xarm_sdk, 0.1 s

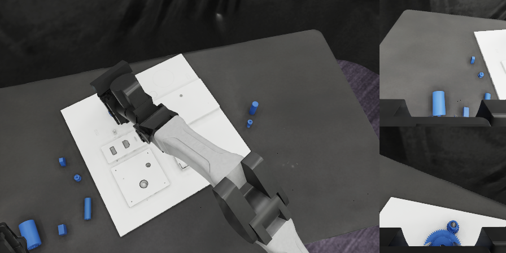R 603 59 31, 77 39 -51, 45 -89 0, 30. L 297 303 133, 76 11 -64, 14 -99 0, 32. Camera 159 -2 780, 40 -13 -91, -29 -96 1
right.set_servo_cartesian([602.5, 59.5, 31.1, -179.8, -59.4, 26.8])
right.set_gripper_position(346)
left.set_servo_cartesian([297.1, 302.6, 132.6, 179.6, -50.4, 8.4])
left.set_gripper_position(365)

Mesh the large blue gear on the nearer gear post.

right.set_servo_cartesian([602.5, 59.5, 31.1, -179.7, -59.4, 26.7])
right.set_gripper_position(242)
left.set_servo_cartesian([297.1, 302.5, 132.4, 179.6, -50.4, 8.4])
